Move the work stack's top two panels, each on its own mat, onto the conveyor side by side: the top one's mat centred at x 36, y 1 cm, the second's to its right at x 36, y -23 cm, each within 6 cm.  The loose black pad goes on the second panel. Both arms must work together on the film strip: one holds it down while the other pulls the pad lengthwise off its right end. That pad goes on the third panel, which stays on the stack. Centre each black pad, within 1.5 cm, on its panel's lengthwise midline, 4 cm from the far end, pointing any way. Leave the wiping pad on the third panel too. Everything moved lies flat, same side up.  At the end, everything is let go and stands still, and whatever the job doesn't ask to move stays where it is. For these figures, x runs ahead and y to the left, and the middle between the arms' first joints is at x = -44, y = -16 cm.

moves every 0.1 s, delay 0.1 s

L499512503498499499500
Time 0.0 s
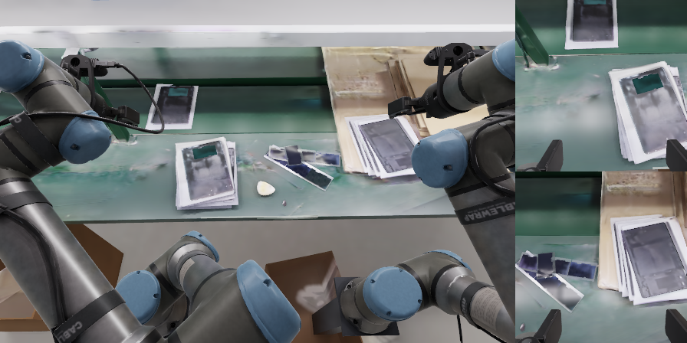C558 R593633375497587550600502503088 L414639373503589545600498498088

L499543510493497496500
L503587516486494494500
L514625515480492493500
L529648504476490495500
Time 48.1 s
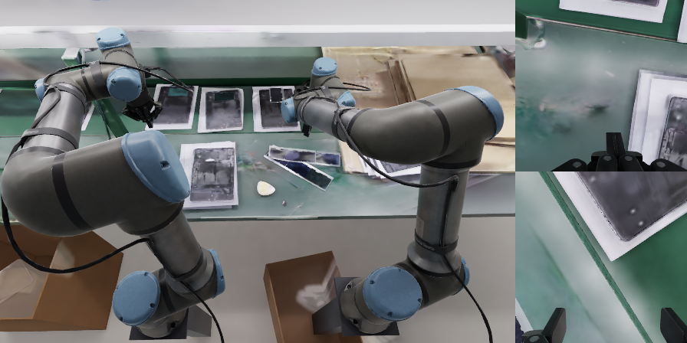C558 R556729443500600505547496588082 L410687416500600500599500517000

R531508442497478499500
R527508449497481499500
R523507457498485500500
R517506468498489500500
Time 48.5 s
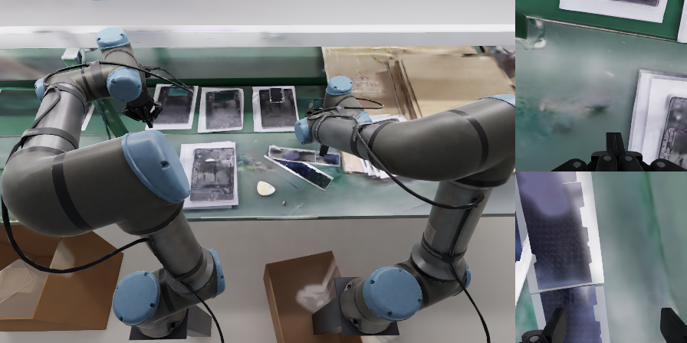C558 R566732422500600501522499598082 L410687416500600500599500517000

R511503480499493500500
R505501492
R502501497
hold
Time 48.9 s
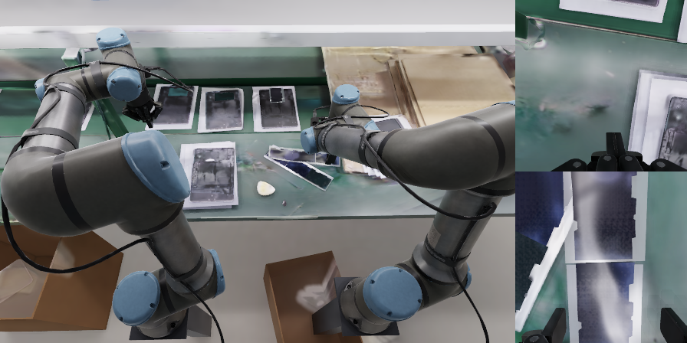C558 R569733415500600500513500599082 L410687416500600500599500517000

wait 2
L511505506501502499500
L543518523502504496500
L590536543504508492500
L638554552504510488500
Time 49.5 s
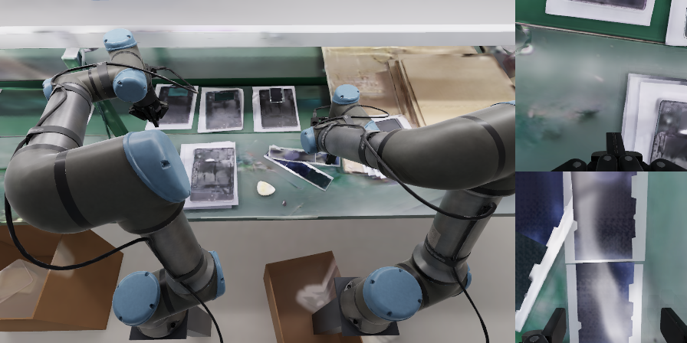C558 R569733415500600500513500599082 L419690420503600502599497514000

L601538534503508491500
L621545524501508490500
L645552511501510488500
L633548508500509490500
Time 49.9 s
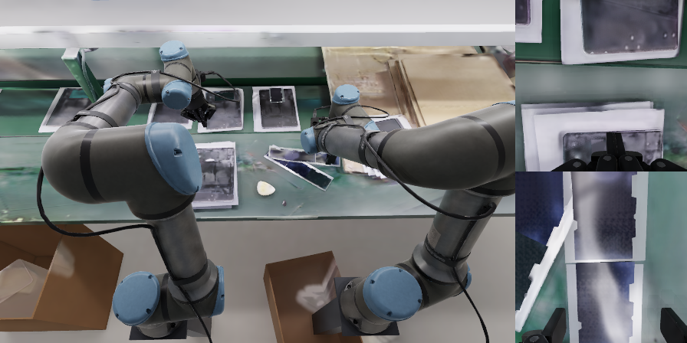C558 R569733415500600500513500599082 L462706431516599504599484503000

L627545490499509490500
L625545477497509490500
L611540477498508491500
L582530475497506493500
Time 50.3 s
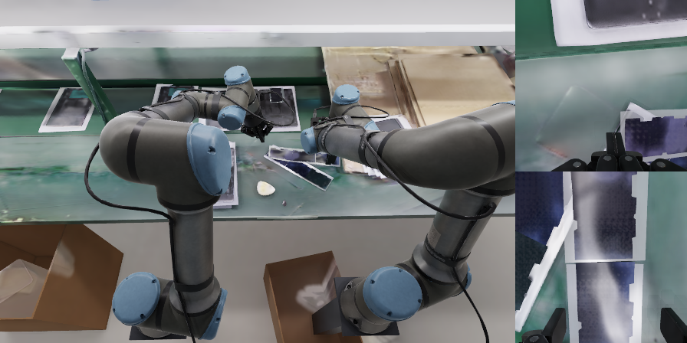C558 R569733415500600500513500599082 L512724425529596499595471491000

L551519481498504496500
L544516483498503497500
L510504496
hold
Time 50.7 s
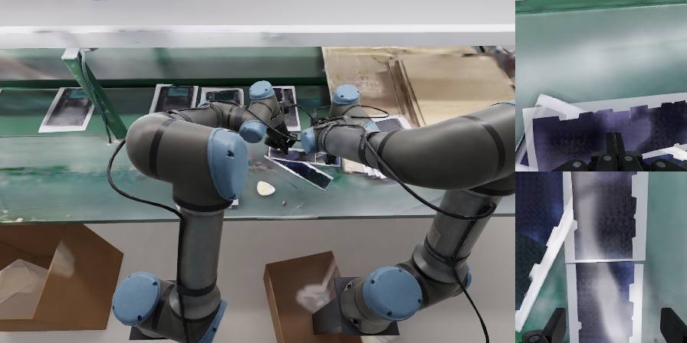C558 R569733415500600500513500599082 L530731418534594495593466487000

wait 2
L500501500
L500502500
L500503500
L500504500
L500505500
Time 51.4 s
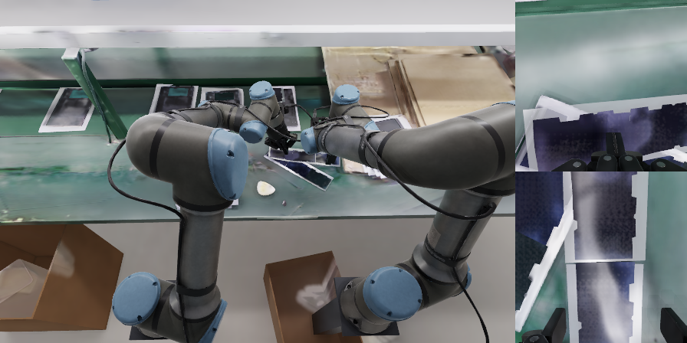C558 R569733415500600500513500599082 L530731418534594495593466488000

L500505499
L500504499
L500503499
L500502500
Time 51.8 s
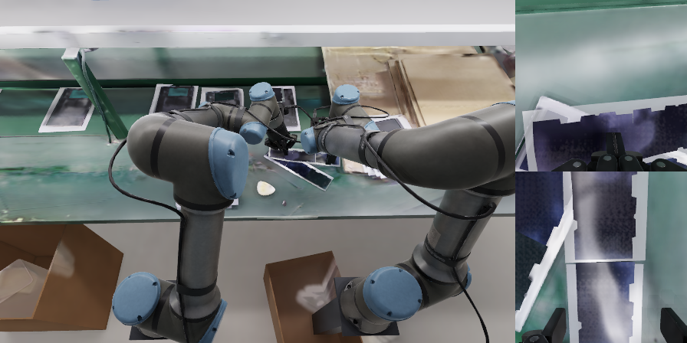C558 R569733415500600500513500599082 L530732418534594495593466488001

L500503500
L500503500
L500503500
L500503499
L500503499
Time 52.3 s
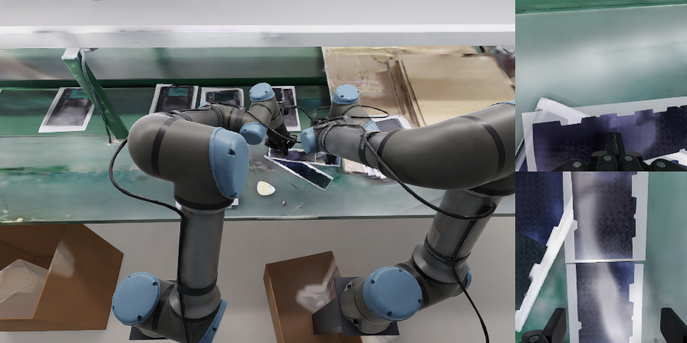C558 R569733415500600500513500599082 L530733418534594495593466488000

L500504499
L500503500
L500504500
L500500500
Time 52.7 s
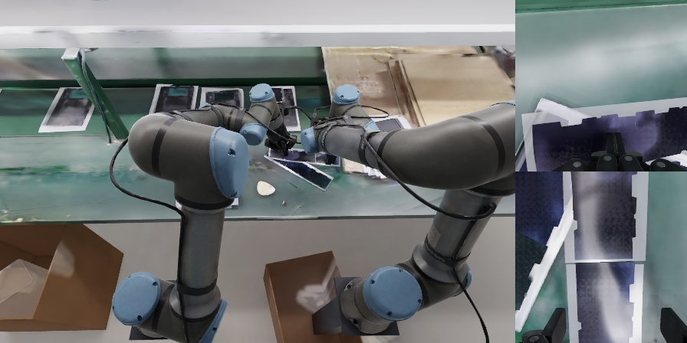C558 R569733415500600500513500599082 L530733418534594496593466488000

hold
L500499499
hold
L500501500
L500502500
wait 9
R501504498
R501508496
R501511496
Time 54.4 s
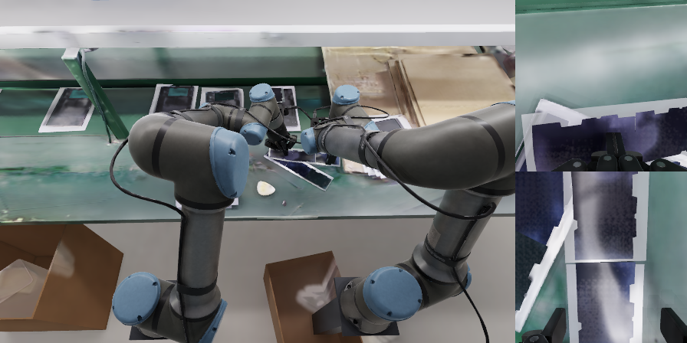C558 R569734414500600500513500599082 L530733419534594496593466488000

R500510498
R500506499500500500460
R500502499500500500460
R499499500500500500460
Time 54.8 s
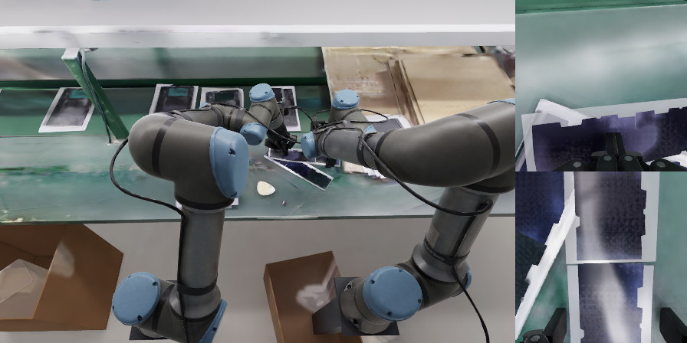C558 R570737413500600500514500599073 L530733419534594496593466488000

R499499500500500500460
R499499500500500500460
R499499500500500500460
L500502499
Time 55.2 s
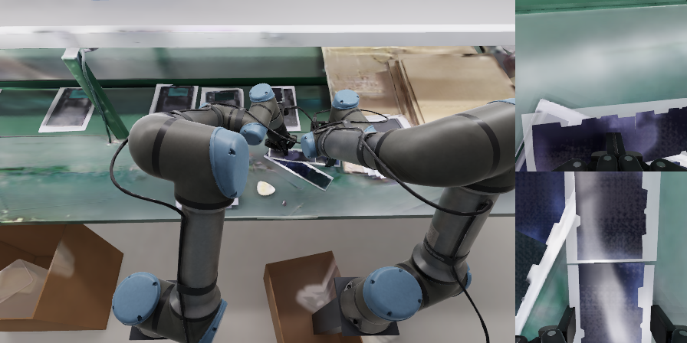C558 R570737413500600500514500599065 L530733419534594496593466488000

L500502499
R501499501 L500502499
R502499501 L500502499
R503500500 L500502499
R504500500 L500502499
R504500500 L500502499
R504500499 L500502499
R503484499 L495486495
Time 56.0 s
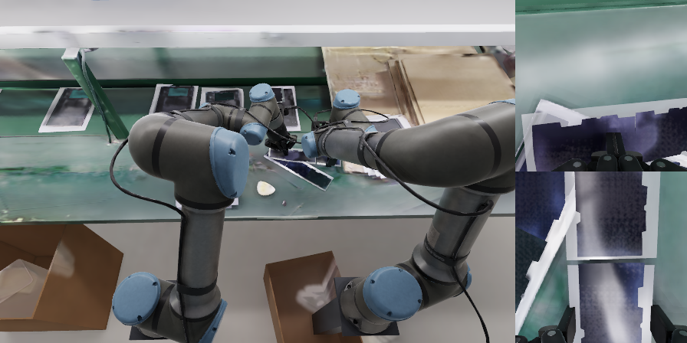C558 R570736413500600500513500599065 L530733419534594496593466488000

R503468499 L490471491
R503455500 L486457488500500500540
R502455501 L486456489501500500540
R501471501 L491471493500500500540
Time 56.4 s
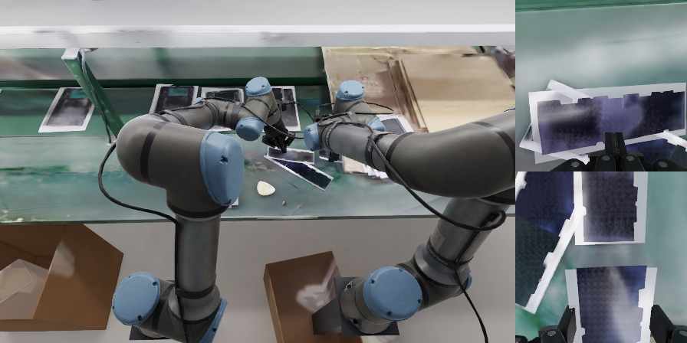C558 R571726413500600499513501599065 L527724416534594495593466488009

R501487501 L495487497500500500540
L499499500500500500534
L500500500500500500522
L500500500500500500510
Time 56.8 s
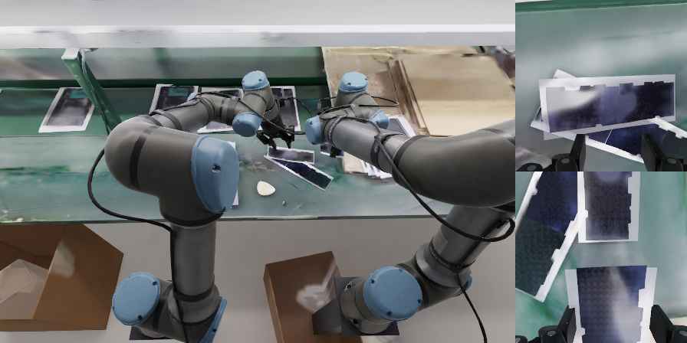C558 R571720413500600500514500599065 L525718414534594496593466488057

hold
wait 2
L493497502
L475489505502499500500
L447477509504498501500
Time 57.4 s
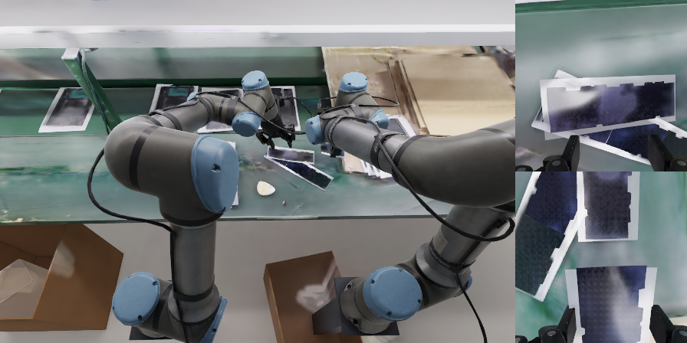C558 R571720413500600500514500599065 L523718415534594496593466488062

L418466509507497502500
L395457505508497503500
L378453495509496504500
L369452482509495505500
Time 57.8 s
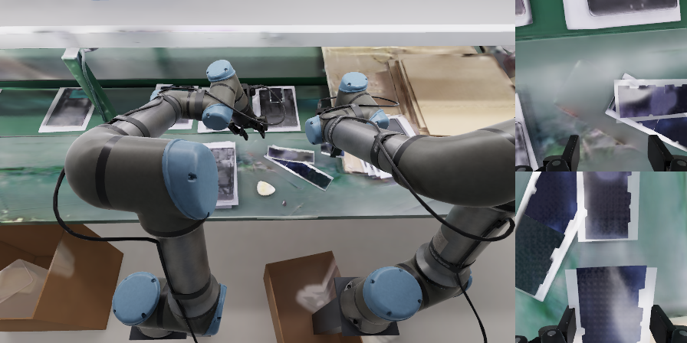C558 R571720413500600500514500599065 L499708418532595503594469488062

L365455467509495506500
L368460451509495508500
L378466438508495509500
L392474428507494510500
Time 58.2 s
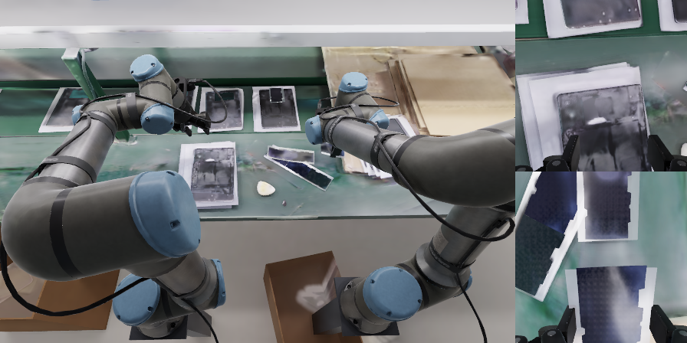C558 R571720413500600500514500599065 L446690408523596517597478491062

L408482424505494510500
L425490424504495511500
L441495428502496510500
L456500436501496509500
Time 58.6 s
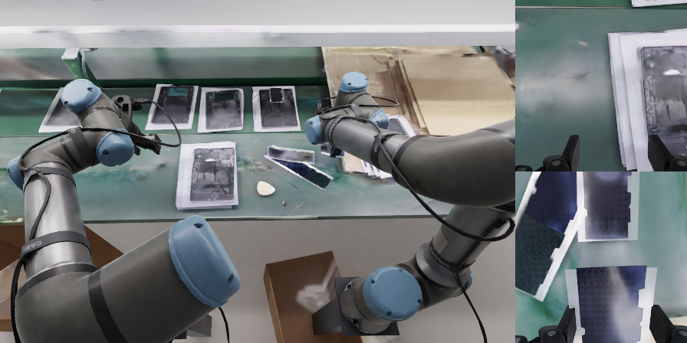C558 R571720413500600500514500599065 L413684382510596525600491497062

L468503447500496507500
L479505460500497505500
L488503475499499503500
L495502489
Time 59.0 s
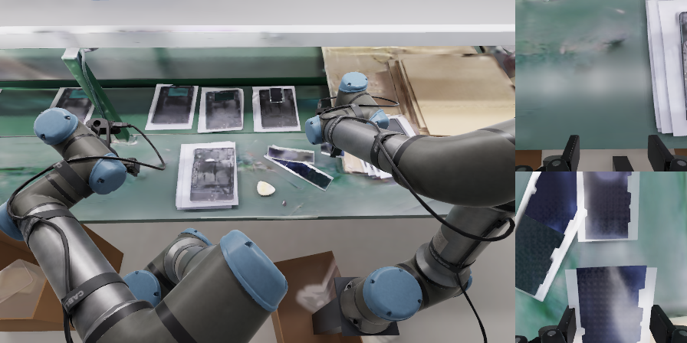C558 R571720413500600500514500599065 L401685365501597526600499501062

L499501498
hold
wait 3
R489500504
R458499515500498500490
